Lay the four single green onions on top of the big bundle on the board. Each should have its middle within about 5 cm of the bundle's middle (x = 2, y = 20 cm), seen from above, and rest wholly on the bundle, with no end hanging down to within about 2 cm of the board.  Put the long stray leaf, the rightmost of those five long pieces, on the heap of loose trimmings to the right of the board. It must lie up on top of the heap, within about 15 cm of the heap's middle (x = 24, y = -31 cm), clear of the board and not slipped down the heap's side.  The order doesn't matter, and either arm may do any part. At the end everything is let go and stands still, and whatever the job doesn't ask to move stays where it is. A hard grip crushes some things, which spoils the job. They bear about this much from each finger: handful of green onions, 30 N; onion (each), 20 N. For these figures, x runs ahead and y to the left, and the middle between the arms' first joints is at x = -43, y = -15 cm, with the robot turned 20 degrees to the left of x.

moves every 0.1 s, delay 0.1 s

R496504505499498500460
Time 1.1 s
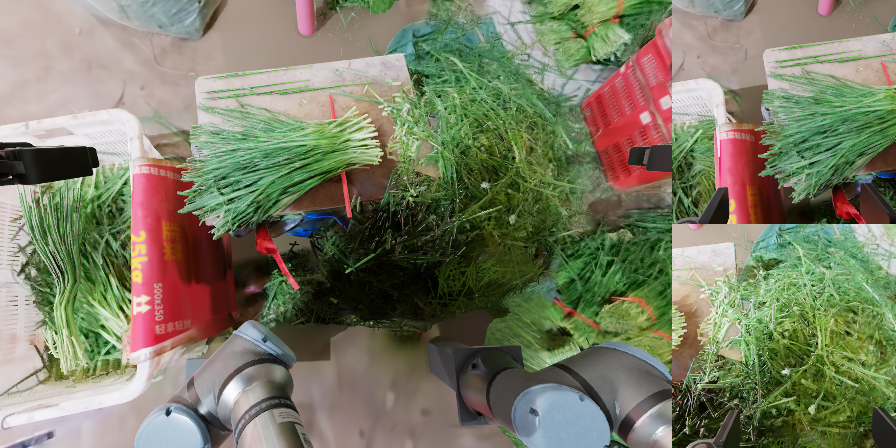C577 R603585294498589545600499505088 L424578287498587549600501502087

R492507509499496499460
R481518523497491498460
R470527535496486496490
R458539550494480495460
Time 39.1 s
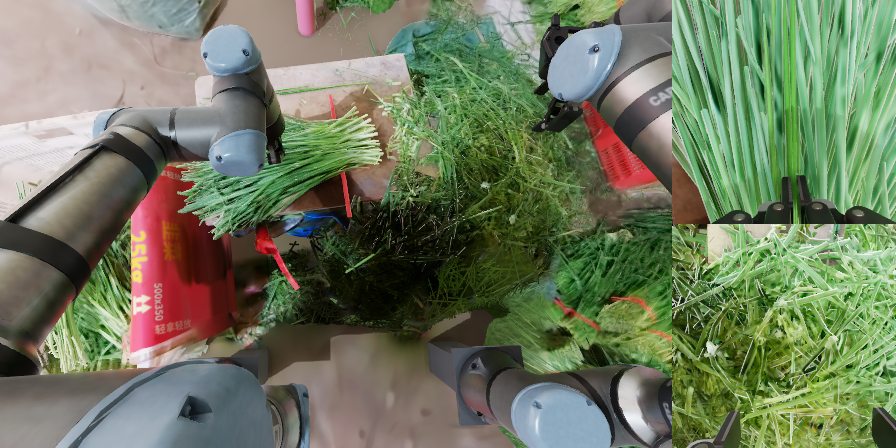C577 R609642344500600500520500598088 L470667331506600501486500599007

hold
L500499500500500500509
L500499500500500500509
L500492501500500500509
L500486501500500500509
L493476515500500501505
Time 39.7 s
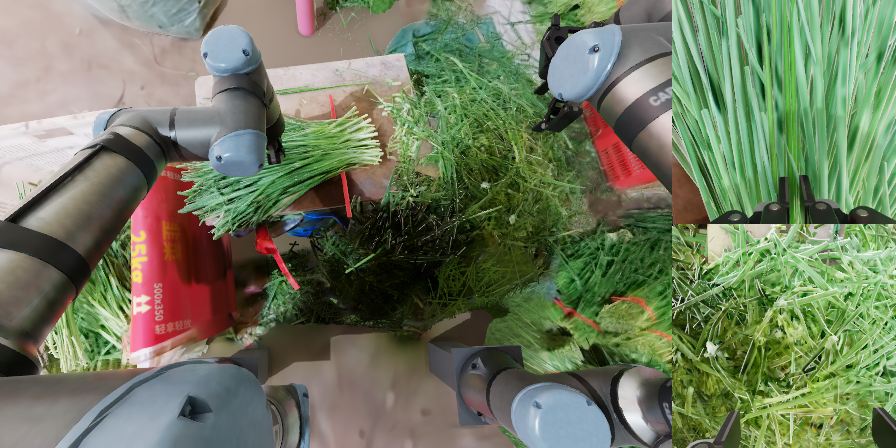C577 R609642344500600500520500598088 L470666331506600501486500599016

L487467529
L475474552500499502500
L465483571500499503500
L457493585499498503500
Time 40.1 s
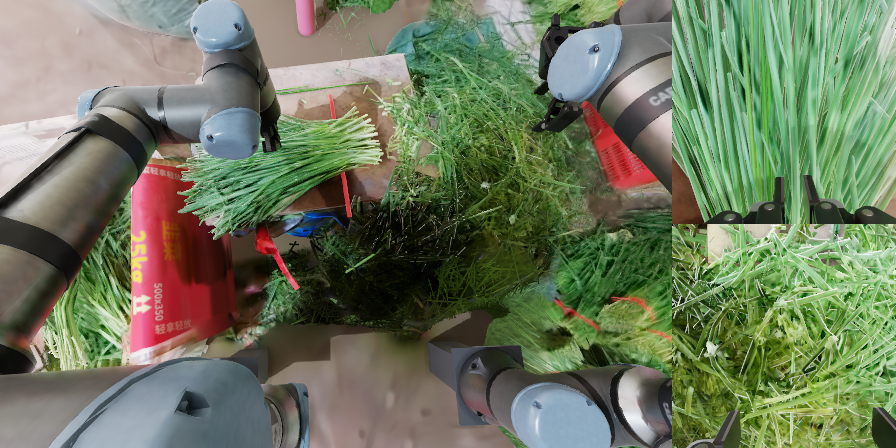C577 R609642344500600500520500598088 L466660339505600501486500599016

L453500594499498503500
L451504598499498503500
L450507600499498503500
L453520592500499503500
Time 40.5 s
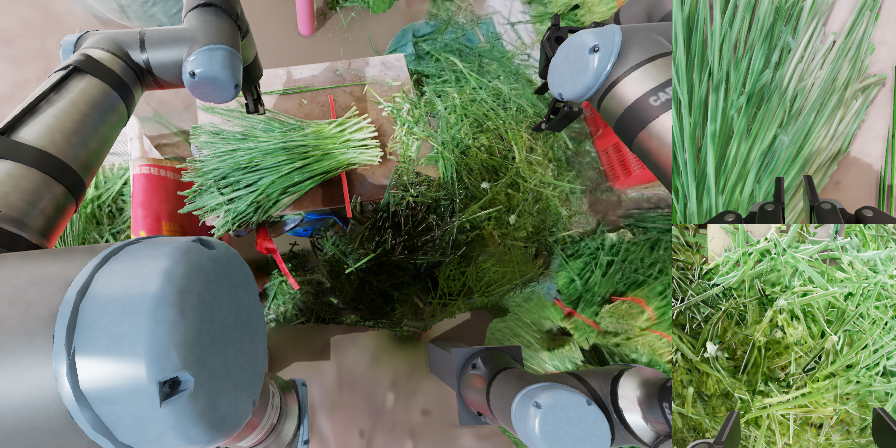C577 R609642344500600500520500598088 L455659362503600500484500599016

L457533584500499503500
L468544562
L477551543
L486546526
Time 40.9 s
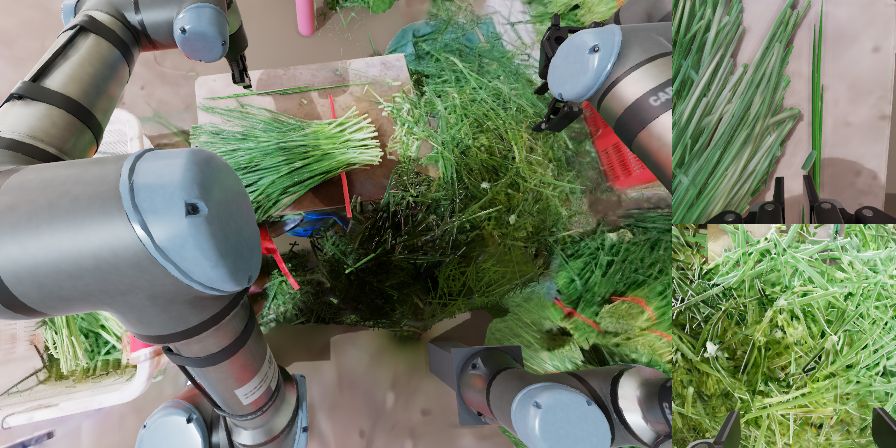C577 R609642344500600500520500598088 L446667380501600500484500599016

L492538515
L495526508
L497515504
L498508502
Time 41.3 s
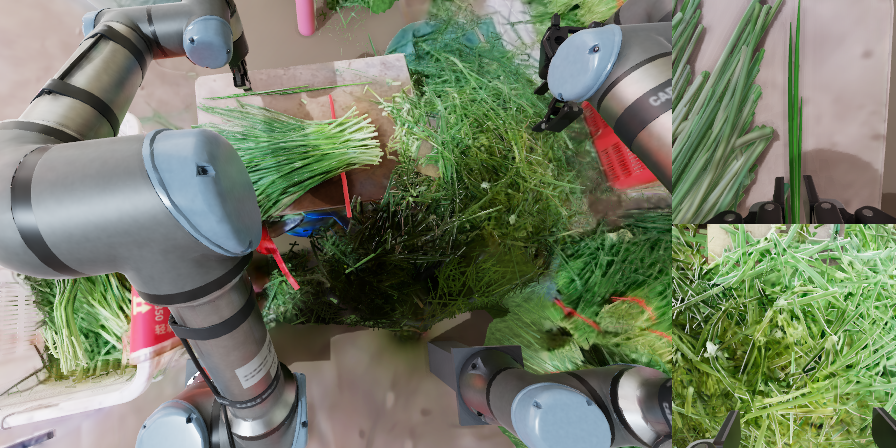C577 R609642344500600500520500598088 L444676383500600500484500599016

L499504501
L499503501
L499502500
hold
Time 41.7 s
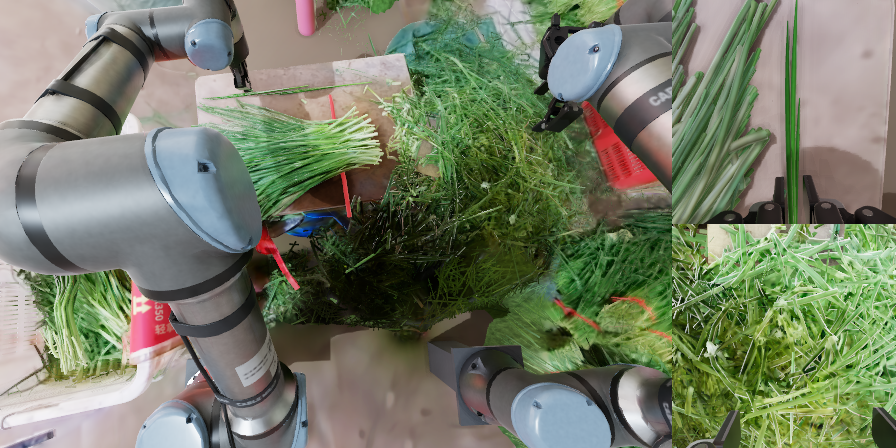C577 R609642344500600500520500598088 L444677384500600500484500599016

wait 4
L500505500
L500511501
L500515501
L500517501
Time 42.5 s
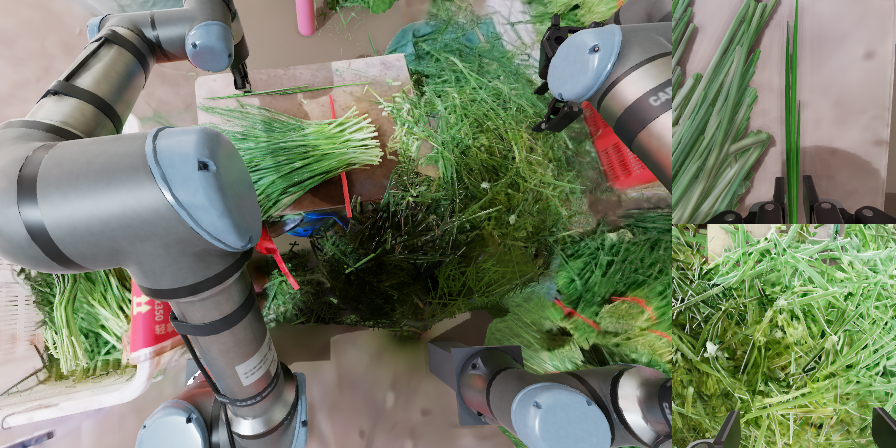C577 R609642344500600500520500598088 L443678384500600500484500599016

L500516501
L500513500
L500509500
L500506500
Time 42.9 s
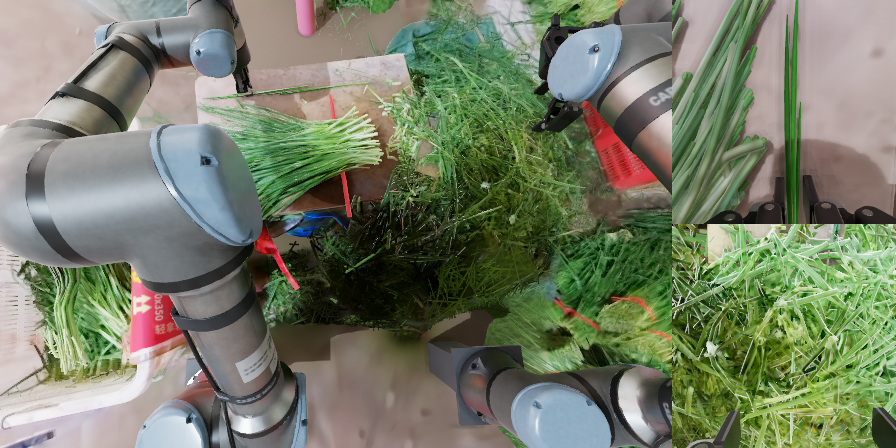C577 R609642344500600500520500598088 L443682384500600500484500599016

L500503500
hold
hold
hold
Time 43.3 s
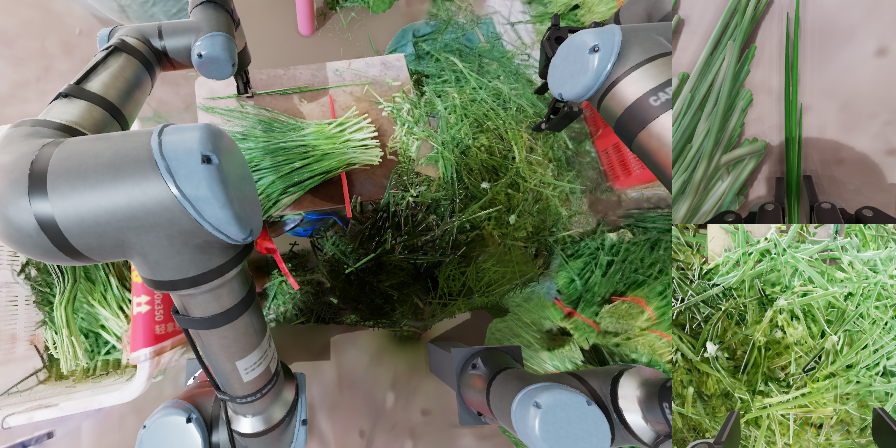C577 R609642344500600500520500598088 L443683384500600500484500599016

L500499500500500500491
L500499500500500500491
L500499500500500500491
hold
